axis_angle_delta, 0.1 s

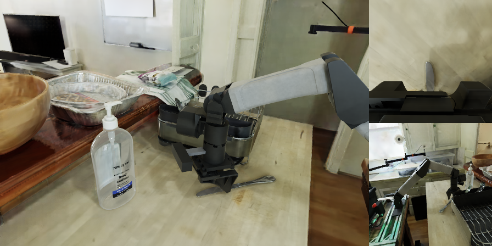R 442 25 20, 1 1 -100, 70 -72 0, 46. Camera 319 549 458, 39 -81 -44, -89 -45 3

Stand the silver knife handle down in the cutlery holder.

position: 0.1 0.3 -1.0; rotation: -0.47 -0.43 0.77 0.3; gripper: 4.6
